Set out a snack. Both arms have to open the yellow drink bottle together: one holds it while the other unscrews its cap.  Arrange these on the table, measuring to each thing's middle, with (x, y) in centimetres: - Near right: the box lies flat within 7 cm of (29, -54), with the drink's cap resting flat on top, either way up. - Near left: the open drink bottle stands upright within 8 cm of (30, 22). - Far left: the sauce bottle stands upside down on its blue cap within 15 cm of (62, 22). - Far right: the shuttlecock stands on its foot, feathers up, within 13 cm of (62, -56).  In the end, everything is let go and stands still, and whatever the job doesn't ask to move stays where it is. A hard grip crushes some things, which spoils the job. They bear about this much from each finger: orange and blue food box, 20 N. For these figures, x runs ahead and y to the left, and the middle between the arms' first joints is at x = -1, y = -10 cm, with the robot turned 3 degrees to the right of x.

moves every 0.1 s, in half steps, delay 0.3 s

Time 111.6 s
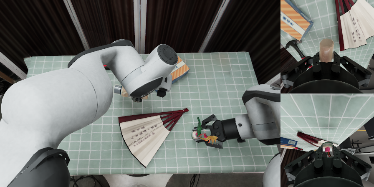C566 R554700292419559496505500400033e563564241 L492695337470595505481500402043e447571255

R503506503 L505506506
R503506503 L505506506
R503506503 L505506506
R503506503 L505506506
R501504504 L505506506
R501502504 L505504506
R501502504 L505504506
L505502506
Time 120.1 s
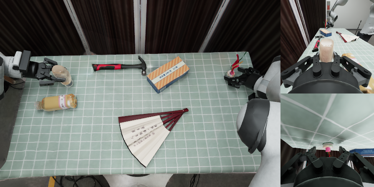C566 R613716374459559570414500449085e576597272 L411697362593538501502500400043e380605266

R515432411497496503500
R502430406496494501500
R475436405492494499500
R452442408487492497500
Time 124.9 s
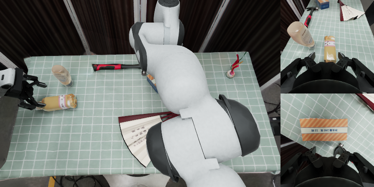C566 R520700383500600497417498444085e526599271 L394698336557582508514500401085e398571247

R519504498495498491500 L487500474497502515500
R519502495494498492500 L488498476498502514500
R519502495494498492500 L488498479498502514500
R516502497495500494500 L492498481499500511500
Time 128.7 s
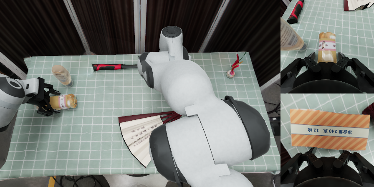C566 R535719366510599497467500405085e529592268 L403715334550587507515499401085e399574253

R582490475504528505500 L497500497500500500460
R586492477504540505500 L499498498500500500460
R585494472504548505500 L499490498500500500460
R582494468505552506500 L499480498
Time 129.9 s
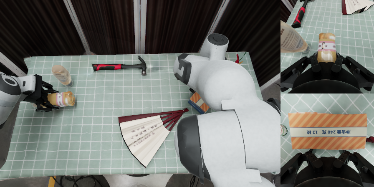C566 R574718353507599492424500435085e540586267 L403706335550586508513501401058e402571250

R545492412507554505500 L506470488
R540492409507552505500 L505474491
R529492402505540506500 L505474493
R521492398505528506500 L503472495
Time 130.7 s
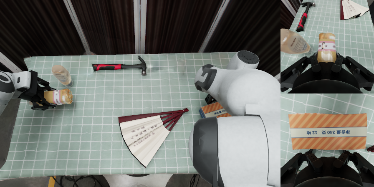C566 R591718333504599490404502473085e545579262 L403700333550586507514500401058e405567246

R504490387507498505500 L500502497
R504490387507496505500 L500508497
R505488388507494505500 L500508497
R504488394505494503500 L499508498
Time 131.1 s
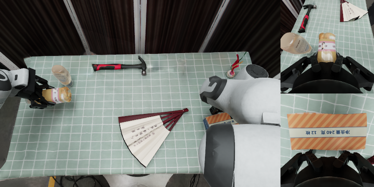C566 R594718320504599491402502479085e547574256 L403696334550586508515500401058e407566244

R501488412505494503500 L497506503
R498488430505492503500 L498504504
R492486458505492503500 L497504505
R488482476505492503500 L497504505
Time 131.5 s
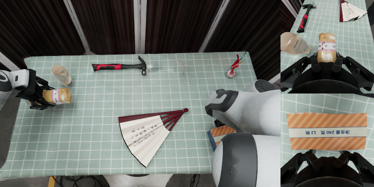C566 R597718304503600491402501480085e550569250 L404697333550586507515499401058e407566244

R487468490505492503500 L497504505
R485456497504492502500 L497504505
R482438497504494502500 L497504505
R476432496 L497504505
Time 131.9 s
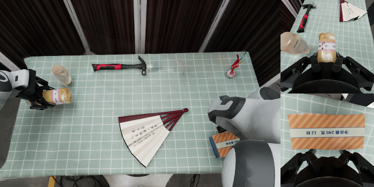C566 R598717301503600491402501479085e552566246 L404697333550586507515499401058e407566244

R472432494503500507500 L497504505
R470452488505500509500 L498504504
R472462484503500507500 L498504504
R475470482502500506500 L500504503
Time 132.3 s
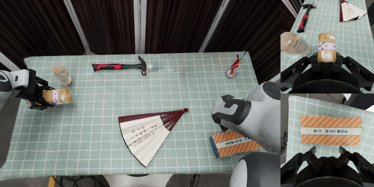C566 R599709303505599492403503477085e553563240 L404697333550586507515500401058e407566244

R475474482502500506500 L500502503
R473476483502498506500
R473476486502498506500
R472482484502498506500
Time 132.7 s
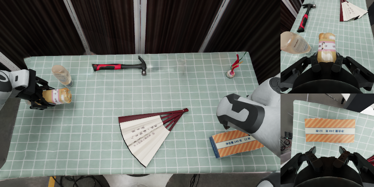C566 R599703303505600492403503477085e556560234 L403697333550587507515500401058e407566244

R472482484503498507500
R473482486503498507500
R473484486503498507500
R473488486503500507500
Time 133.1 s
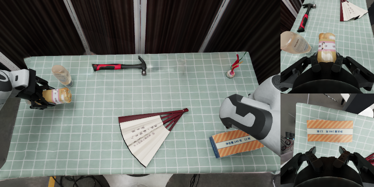C566 R599700303505600492403503477085e558559230 L403697333550587507515500401058e406566244

R473492486502498506500
R473498486502498506500
R473500486502498506500
R473500486502498506500
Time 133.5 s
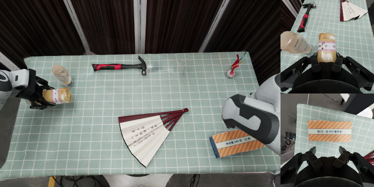C566 R599698303504600492403503477085e559558228 L403697333550587507515500401058e406566244

R473500486502498506500
R477500488502498506500
R484498493
R493498498
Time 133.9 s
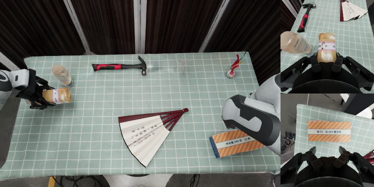C566 R598698302504600492403502477085e560558227 L403697333550587507515500401058e406566244

hold
R504500502
R505502503
R505502503
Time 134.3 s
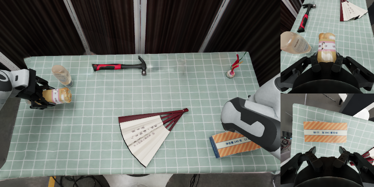C566 R595698301501600493403500477085e561557224 L403697333550587507515500401058e406566244

R504502502
R504502502
R504502502
R504502502
R504502502
R504502502
R497500503 L506500498497498500490
R491498505 L510498497494494502490
R471490508 L523498497485486504490
R453480512 L536496494476478509490
R429470516501500502500 L549494491468470511490
R411460517 L557490490463464515490
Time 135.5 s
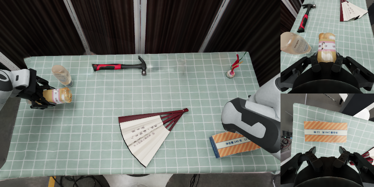C566 R595698301502600493403500476085e561557224 L404697333550587507515499401058e407566245

R402452515 L560486488461460516490
R399448512501500507500 L556480486460460517490
R402446509502500506500 L553478483460458517490
R404448508 L550476483460458517490
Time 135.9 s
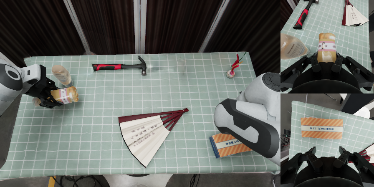C566 R586695305504600494403503474085e562557221 L413698333545589498530482406058e410566246

R405448507501500504500 L549476484460458517490
R405450507 L548476487459460515490
R408450507498498504500 L550478488459460515490
R411448510 L549480491459460515490
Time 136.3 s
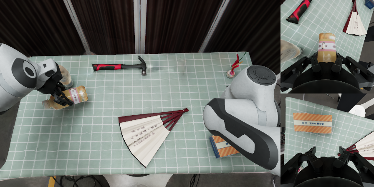C566 R572689308503600496404502473085e563556216 L423697331540591487550467420058e415566247

R412448512 L552484494460458517490
R410448513498500501500 L553488496459458515490
R409448514 L553492499459458515490
R408448513498500504500 L554496500457460514490
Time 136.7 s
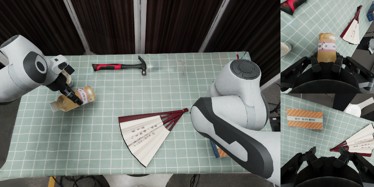C566 R559683310502600497404501471085e563556213 L433694329537590476566456439058e418566249

R406448511 L552500501457460514490
R406448511497502505500 L554502503457460514490
R405448510497502505500 L554502503457460514490
R404448511 L557500503457460514490
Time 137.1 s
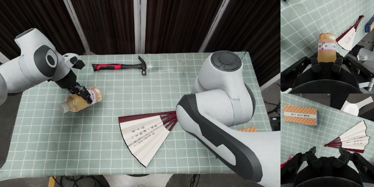C566 R548678313503600498405503469085e562555213 L441692327536587467578452460058e420567251

R404450511497502505500 L558498505457460514490
R405452513 L562496504457458514490
R405454513497502503500 L565494504456456512490
R406458514 L568492504456456510490
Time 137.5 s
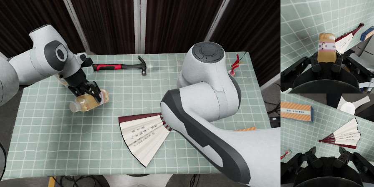C566 R535672315503600499405502468085e560555213 L449691326537582456587453485058e421570256

R404460515496502501500 L569492503456456510490
R404464518494502502500 L569492506456456510490
R404466521494500502500 L571492505456456510490
R404466521494500502500 L571490505456456510490
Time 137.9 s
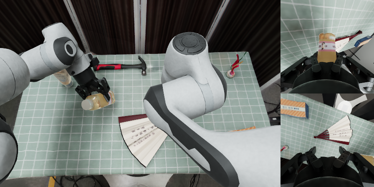C566 R520664318502600501406502467085e557555213 L460690325541574447591461515058e423574261

R404464521493502501500 L571490505455456511490
R403464519493502501500 L571490505455456511490
R400464519493502501500 L571490505455456511490
R400464519494502502500 L569490503456456510490
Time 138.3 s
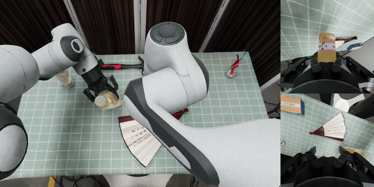C566 R509659320501600502406502465085e554555215 L468689324546567442588471537058e424576265

R426476513494502502500 L549492504467468506490
R430480512494502502500 L545490505470472504490
R438486509493502501500 L541490506473474504490
R445488506493502501500 L533488506474476503490
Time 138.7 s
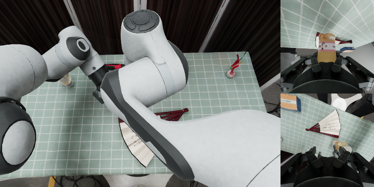C566 R497653323501600503407502464085e549556219 L478688323554559440580486558058e426579267

R448500503491502502500 L531490506478480502490
R453512502493502503500 L525492506483482501490
R462516500493504503500 L521492506486486498490
R470520498493504503500 L515494506489490499490
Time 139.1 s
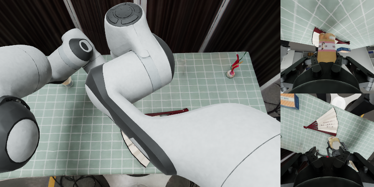C566 R490651325501600503407503463085e545557221 L483688323558554439574495567058e426580268

R476520499494504502500 L511494507490492498490
R478520498495504504500 L511494507492492499490
R477520500495504504500 L511494507493492498490
R479518499497504505500 L511494507493492498490
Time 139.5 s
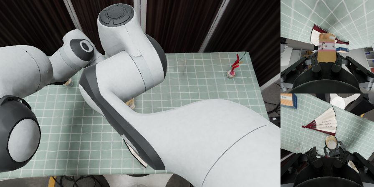C566 R487653325502600502407503463085e542558223 L484688323560553440572498570058e427580269

R479518496497504505500 L508496507493494498490
R479518496497504505500 L504498505
R481514495497504505500 L503500503
R481512492497504505500
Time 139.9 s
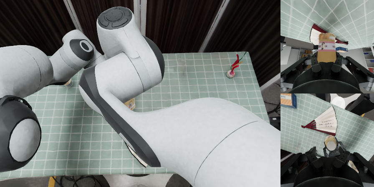C566 R487656326503600502407503463085e541558224 L485687323561551440570499571058e427581269

R482508491495504507500
R482506491495504507500
R482506491495504507500
R484506493497504505500
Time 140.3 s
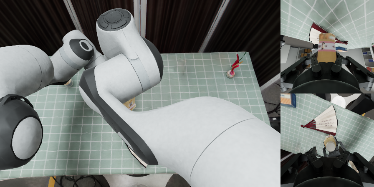C566 R486657326503600502407503463085e540558225 L486687324562550440569501572058e427582270

R488506494
R493504498
hold
hold
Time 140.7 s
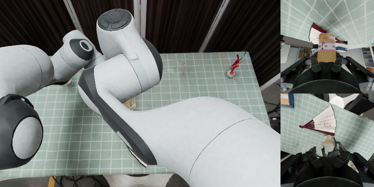C566 R484658325501600501407501464085e540559225 L486687324562550440569501572058e427582270

hold
hold
hold
hold
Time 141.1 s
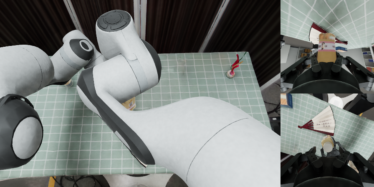C566 R484658325500600500407500464085e540559225 L486687324562550440569501572058e427582270

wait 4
R500502500
R500504500
R498512501500498500494
R498518501500498500494
R497526500500498500489
R497530500500498500495
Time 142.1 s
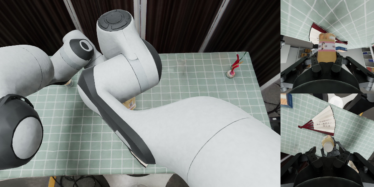C566 R484658325500600500406500465085e540559226 L486687324562550440569501572058e427582270

R499526498499500498494
R499520498
R500512500
R500506500
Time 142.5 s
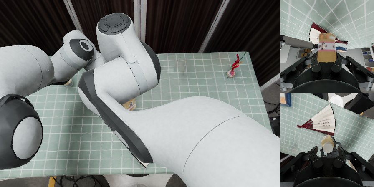C566 R484661326500600501407501465074e539559226 L486687324562550440569501572058e427582270

R500504500498500501460
R500504500500500503460
R500504500500500500460
R500504500500498500460
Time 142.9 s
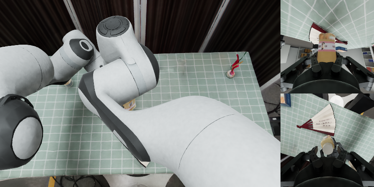C566 R484663326501600500407501464072e538559227 L486687324562550440569500572058e427582270

R502504499500498500460
R502504499500498500463
R502504499500498500463
R502504499500498500463
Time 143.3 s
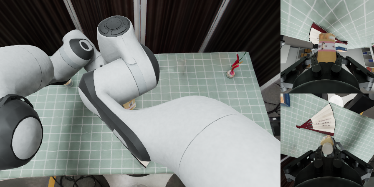C566 R483663326500600500406500465037e538559227 L486687324562550440569500572058e427581270

R503504500500480500490
R503504500500464500490
R503504500500424500490
R503504500500394500490
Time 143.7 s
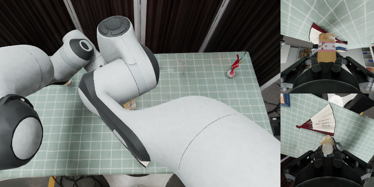C566 R483663325500600500407500464037e538559227 L486687324562550440569501572058e427581270

R501502502500370500490
R501502502500360500490
R501502502500356500490
R501502502500356500490
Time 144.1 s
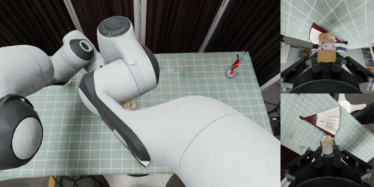C566 R483663325500600500433500426037e539559227 L486687324562550440569501572058e427581270

R503502500502382499490
R502502499502408499490
R502502499502446499490
R502502499502470499490
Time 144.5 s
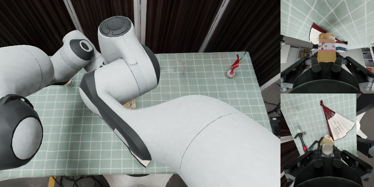C566 R483663326500600500499500400037e539559227 L486687324562550440569501572058e427581270

R502498499502486499490
R502494499502492499490
R502486499502494499490
R502476499
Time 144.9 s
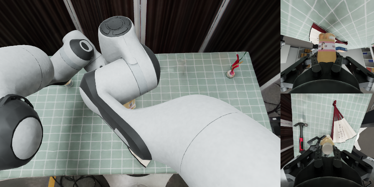C566 R483663326499600500520500402037e539559227 L486687324562550440569501572058e427581270

R502464499
R502454499
R502452499
R502452499 L500506500
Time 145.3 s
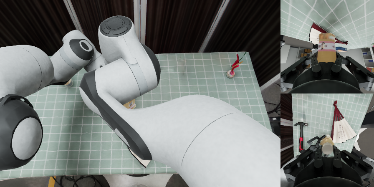C566 R483663326499600500520500402037e539559227 L486687324562550440569501572058e427581269

R503458500 L501512502
R503464500 L501512502
R503470500 L501512502
R503472500 L501512502
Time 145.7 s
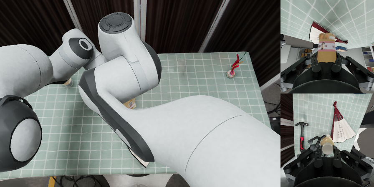C566 R483660326499600500521500402037e540559226 L486685323562550440570500572058e427581269

R503476500 L500512503
R504484499 L501510504
R507494497 L501510507
R507502497 L501508507
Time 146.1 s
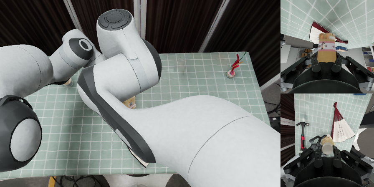C566 R483657326499600501522501402037e540559226 L486686323562550439570501572058e427581269

R506506498 L501504507
R503506497 L501502507
R502506499 L501498507
R502504499 L501498504
